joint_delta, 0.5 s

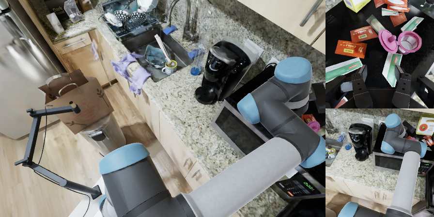R joints -205 -72 70 -113 -110 36, 665 -263 345, 21 -48 -85, -91 -40 0, 52. Camera 163 -30 917, 42 29 -86, 57 -82 0

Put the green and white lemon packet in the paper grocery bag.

R500521487548444647500
